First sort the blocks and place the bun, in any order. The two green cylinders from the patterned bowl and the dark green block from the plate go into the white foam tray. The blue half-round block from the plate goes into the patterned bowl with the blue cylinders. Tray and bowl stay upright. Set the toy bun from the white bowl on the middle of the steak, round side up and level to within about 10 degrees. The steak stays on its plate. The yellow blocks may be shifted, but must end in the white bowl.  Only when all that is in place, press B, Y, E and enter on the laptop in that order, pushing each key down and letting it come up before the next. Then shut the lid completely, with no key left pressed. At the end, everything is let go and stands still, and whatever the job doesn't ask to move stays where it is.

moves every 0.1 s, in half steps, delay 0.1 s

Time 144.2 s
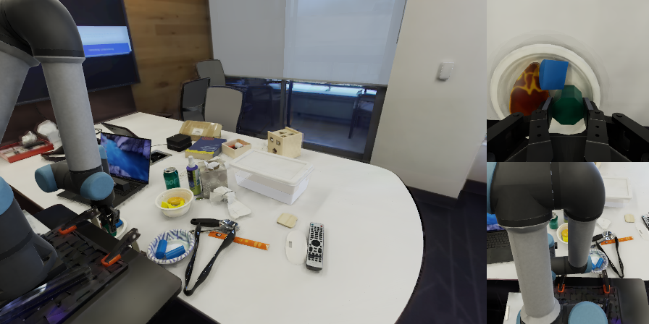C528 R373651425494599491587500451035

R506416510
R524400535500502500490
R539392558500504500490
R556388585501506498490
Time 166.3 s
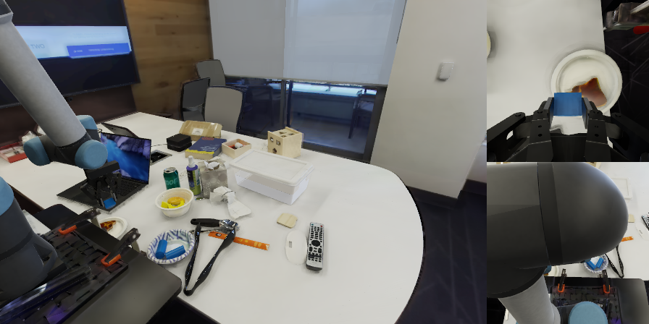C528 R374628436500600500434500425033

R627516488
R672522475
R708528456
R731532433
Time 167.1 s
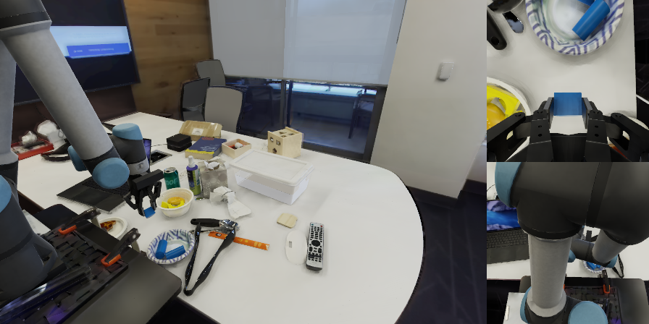C528 R414634426500600500434500425033

R654526386
R635524389
R603520407
R566512437
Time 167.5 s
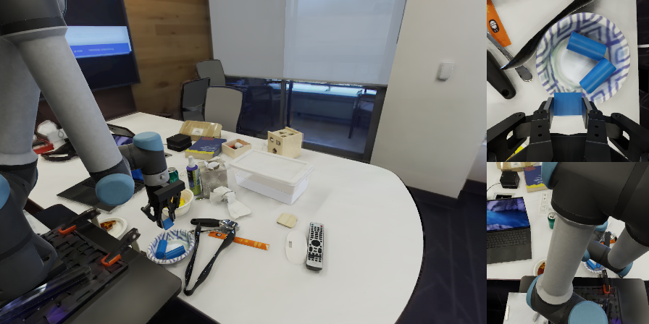C528 R432637413500600500434500425033

R539508463
R520504480
R511502490
R505500495
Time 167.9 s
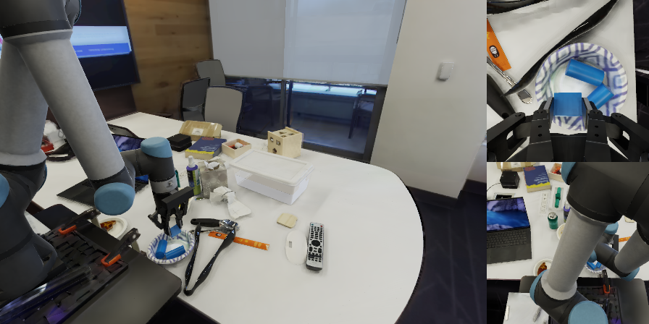C528 R438638407500600500434500425033

R504500499
hold
hold
hold
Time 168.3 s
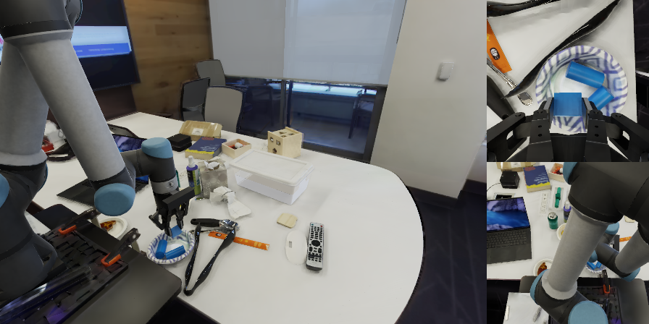C528 R439638407500600500434500425033

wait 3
R498510499
R498520499
R498524499
R500528500
R500528500
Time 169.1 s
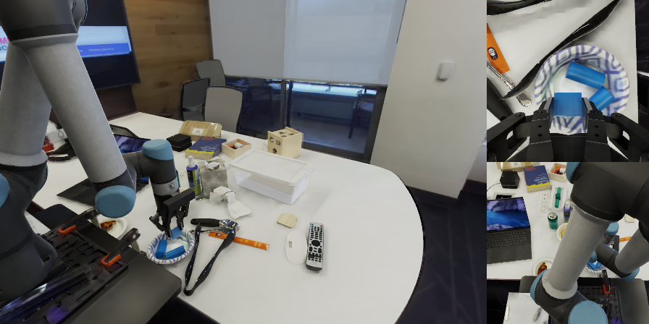C528 R439640407500600500434500425033

R500528500
R500526500
R502524501
R502520501
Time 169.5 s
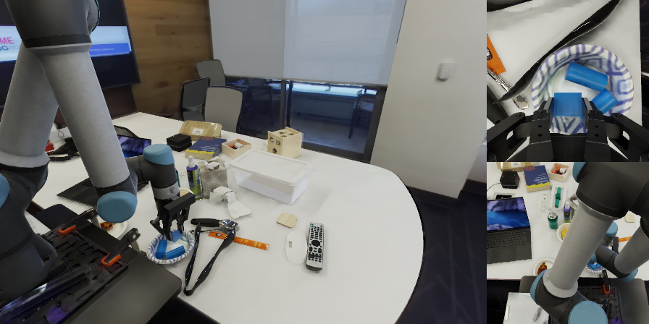C528 R439644407500600500434500425033

R502518501
R502516501
R502516501
R502514501
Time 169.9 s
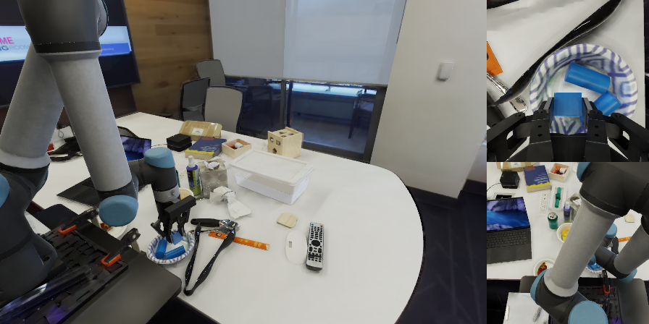C528 R439646407500600500434500425033

R502512501
R502512501
R502510501
R500510500
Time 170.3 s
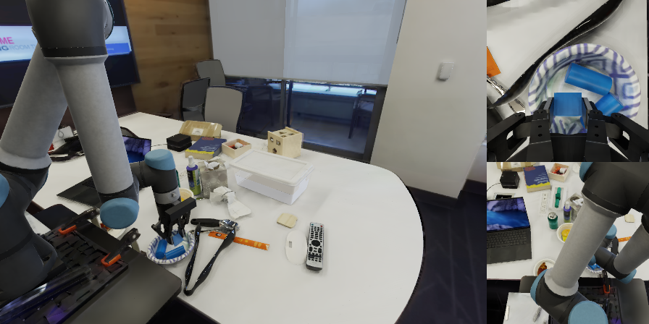C528 R439648407500600500434500425033

R500508500
R500508500
R502508501
R502508501
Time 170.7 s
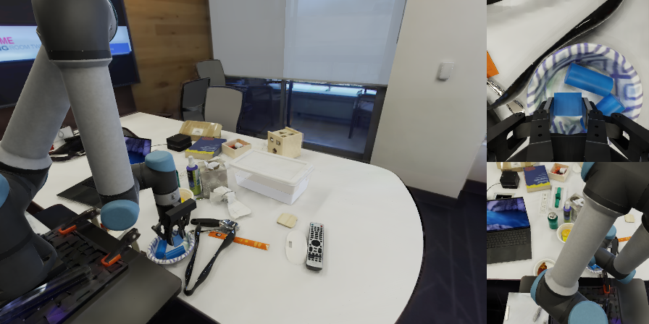C528 R439649407500600500434500425033

R502508501
R502508501
R502508501
R502508501
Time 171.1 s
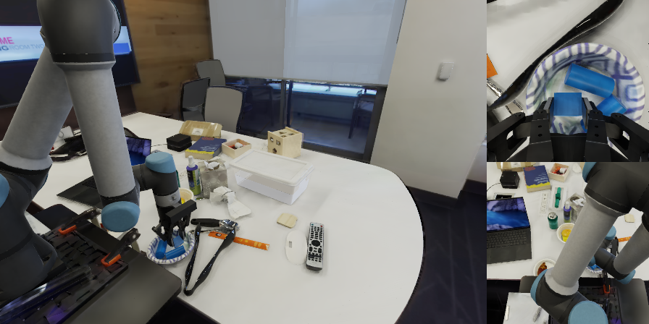C528 R439650407500600500434500425033

R502508501
R500506500
hold
hold
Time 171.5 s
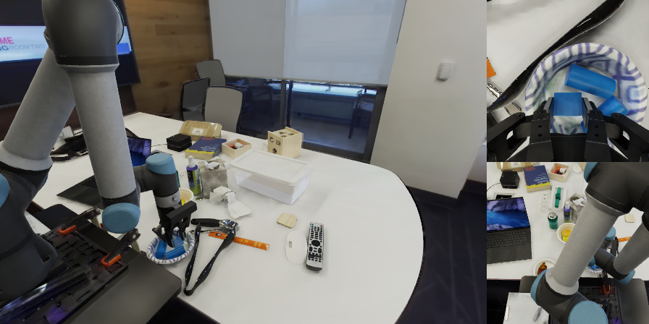C528 R439651407500600500434500425033

hold
hold
hold
R500500500500500500514
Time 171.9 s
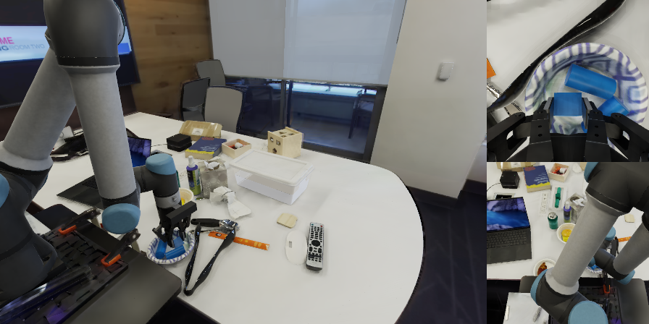C528 R439651407500600500434500425033

R500500500500500500512
R500500500500500500512
R500500500500500500512
R500500500500500500510
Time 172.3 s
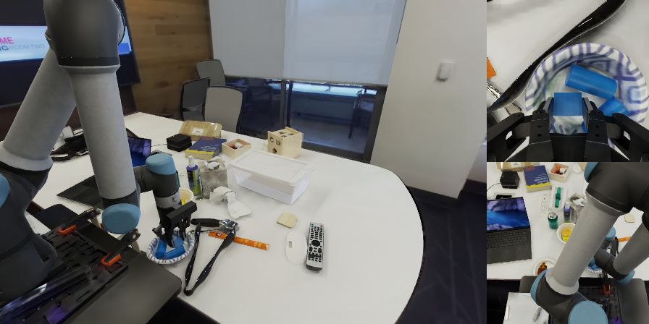C528 R439651407500600500434500425040

hold
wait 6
R500484500
R500470500
R498446506
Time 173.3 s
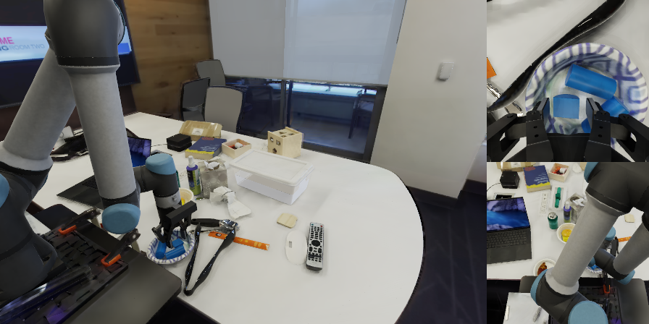C528 R439651407500600500434500425045

R497428512500502500500
R493414535496516501500
R487406559491528502500
R481404582489540501500
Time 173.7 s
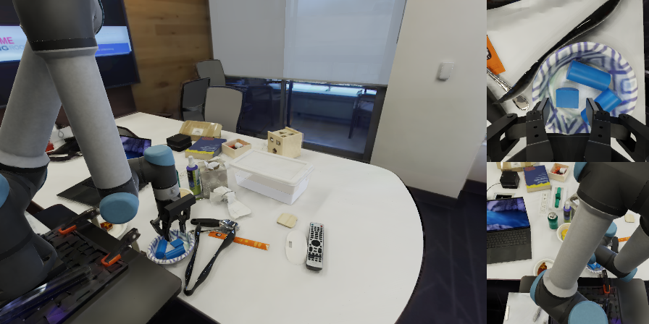C528 R438643408499600500432499426045

R478404600485548502500
R475404611485552502500
R473404617485556502500
R470404620485556502500
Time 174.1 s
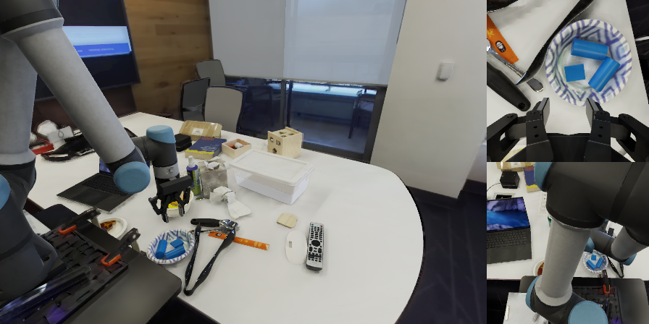C528 R436633419497600495420495441045

R470402622483556502500
R477424593487542501500
R485446566492530500500
R490466539496516499500
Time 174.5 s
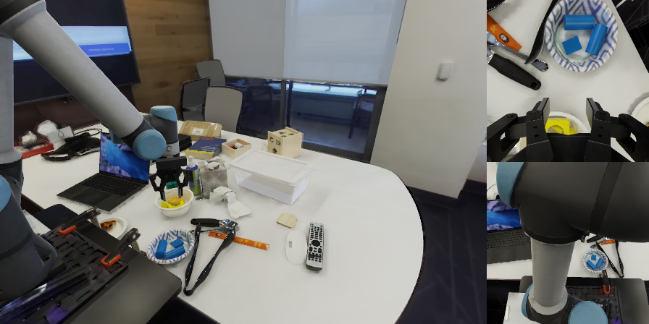C528 R433622432494599489409490460045

R495482519499508498500
R499488510
R500492506
R501494504
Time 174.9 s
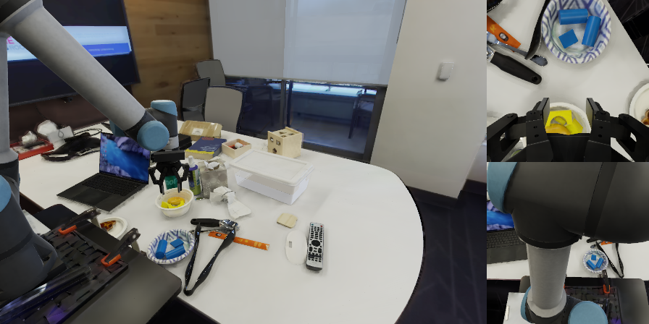C528 R432620436494599488407490466045

R501496502
hold
hold
hold
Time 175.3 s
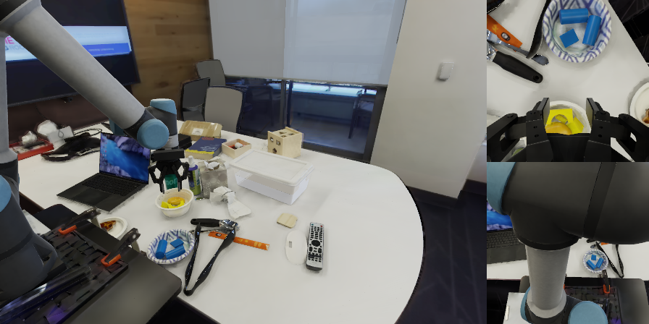C528 R432619436495599488407491466045

hold
R500504506499502502500
R498512524498510501500
R497524551495522503500
R491540580493534504500
R483554605488546505500
R474568623486554505500
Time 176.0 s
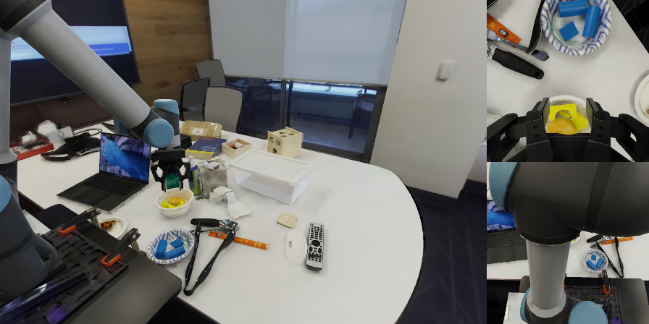C528 R432621442493599487404490473045

R466576630484556506500
R461578626482556504500
R458574611482548504500
R465560586487538503500
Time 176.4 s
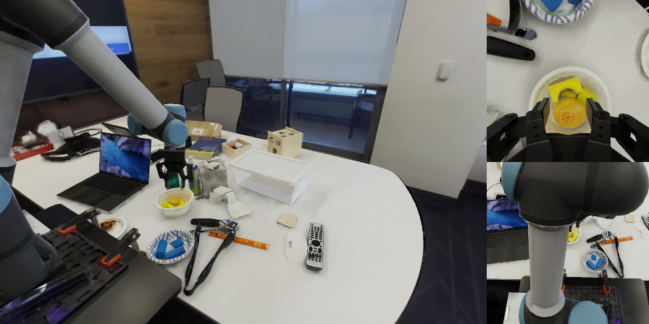C528 R429629457488598484401487495045

R473542555491526502500
R481528532494516500500
R490516516496508501500
R492510506
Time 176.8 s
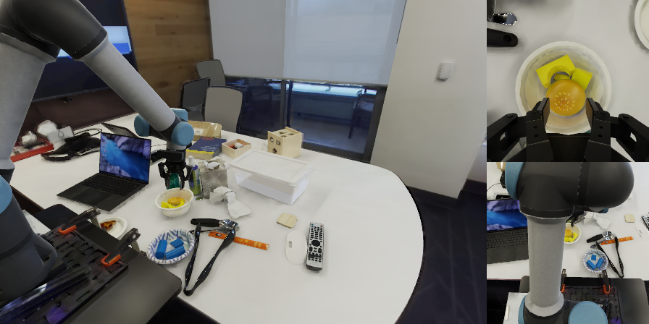C528 R426634465485597481401487508045

R495508503
R496506499
R496506499
R498504499
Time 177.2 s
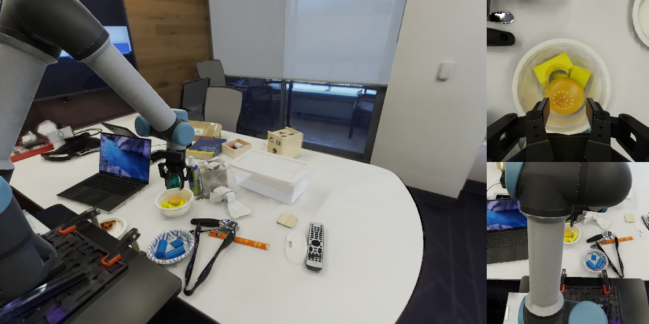C528 R425635466485597480401487510045

hold
hold
hold
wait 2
R502510499500500500536
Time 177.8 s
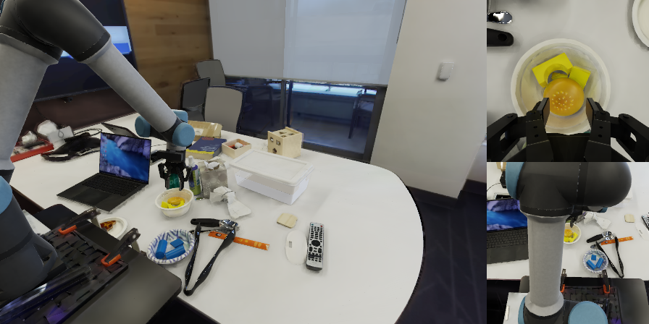C528 R425635466485597480401486510045

R502522499500500500536
R502530499501502498536
R502534499501502498536
R502536499501502498523
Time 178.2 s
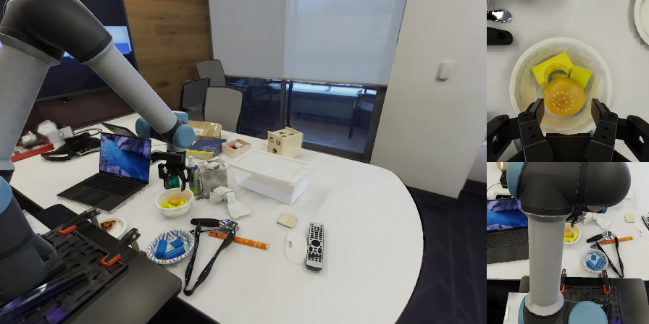C528 R425637466485597480401486510066

R501536496500502500508
R501534496
R502530494
R500528494
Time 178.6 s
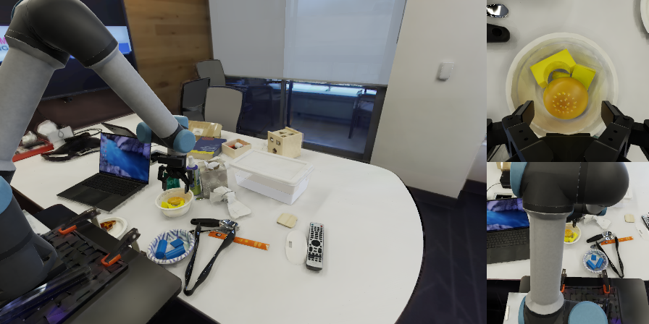C528 R425641466485597480401487510081

R500526494
R500524494
R500522494
R500520494
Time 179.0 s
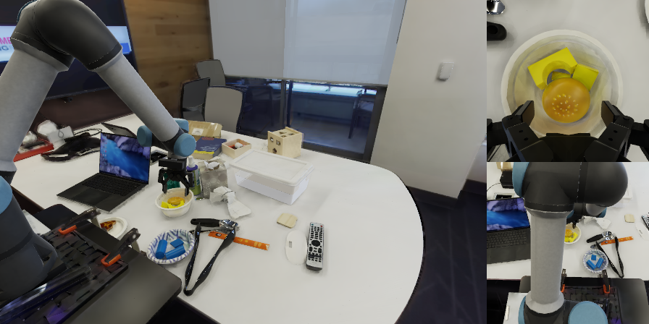C528 R425644465485597480401487510081

R500516494
R500516494
R500514494
R502514494
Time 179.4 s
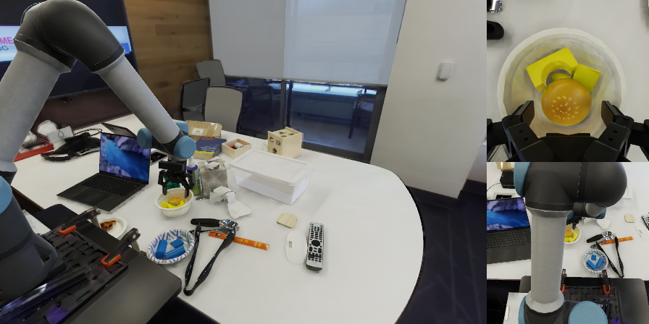C528 R424646465485597480401487510081

R502512494
R502512494
R500510494
R500510494
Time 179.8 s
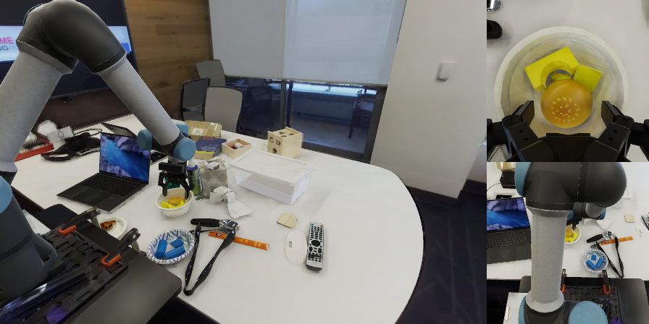C528 R424648465485597480401487510081

R500510494
R502510494
R502510494
R502510494
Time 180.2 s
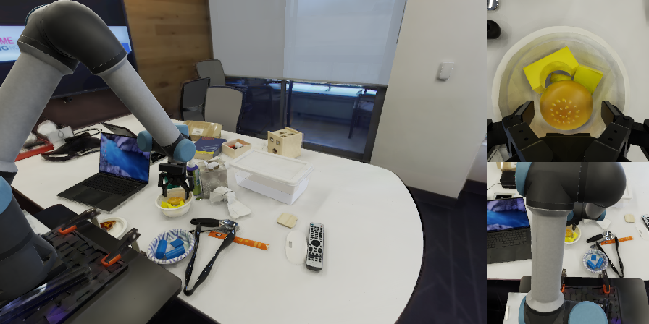C528 R424649465485597480401487510081

R502510494
R500510494
R500510494
R501508496
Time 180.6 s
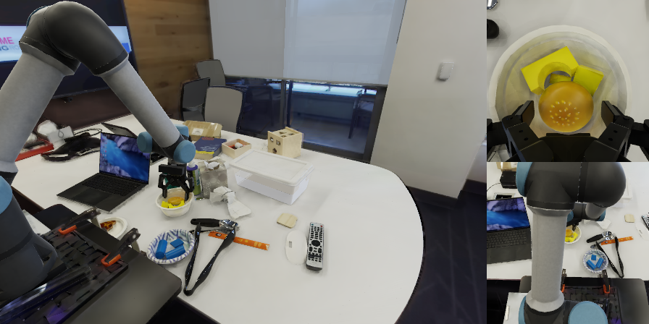C528 R424650464485597480401487510081

R501506496
R501504496
R501504496
R501502496
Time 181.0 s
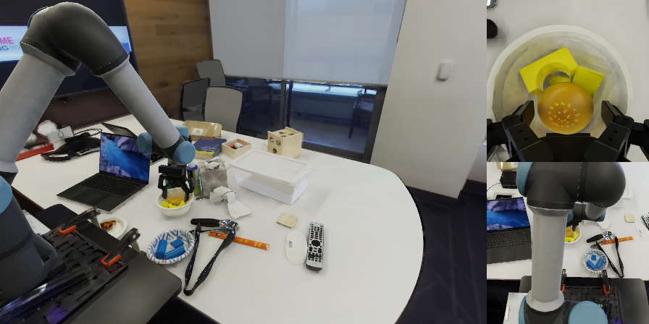C528 R424650464485597480401487510081

R501502496
hold
hold
hold
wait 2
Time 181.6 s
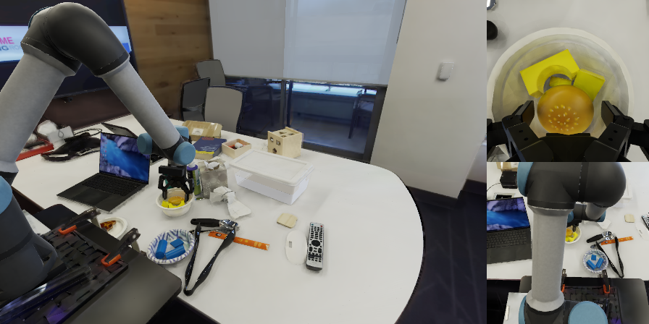C528 R424650464485597480401487511081

hold
R499500502500500500460
R499500502500500500460
R499500502500500500460
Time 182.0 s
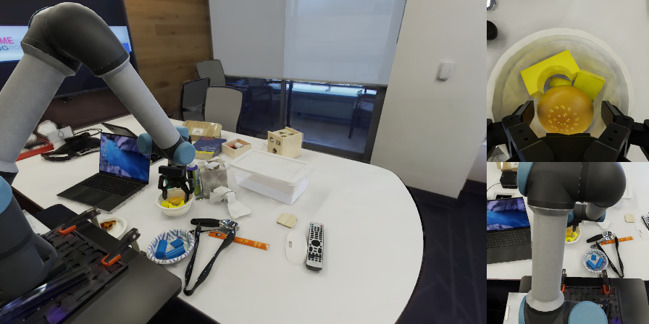C528 R424650464485597480401487511081

hold
R499500502500500500460
R500500500500500500460
R500500500500500500460
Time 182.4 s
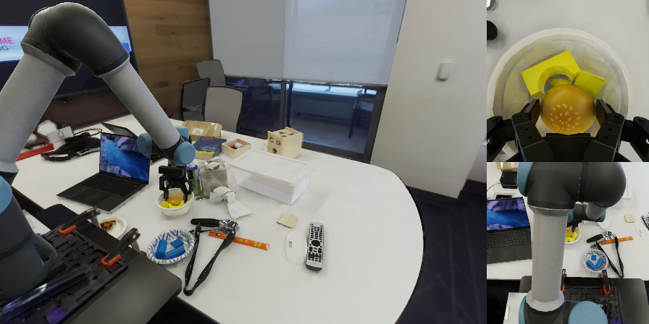C528 R424651464485597480402487511067

R500500500500500500460
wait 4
R500486500
R500470500
R500448500
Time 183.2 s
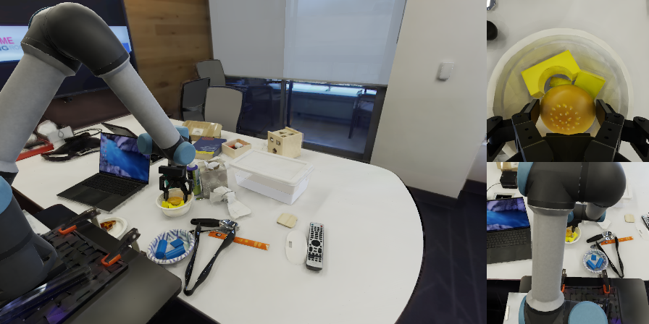C528 R424650464485597480402487511067

R500426500
R491406496502492501490
R480392491504486501490
R461386482506472502490
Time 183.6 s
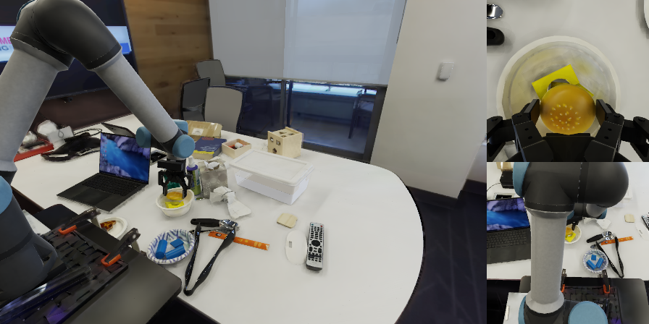C528 R424643464484597480401486510067

R446386476508460502490
R433388470509452504490
R426390466511446505490
R441416472509458504490
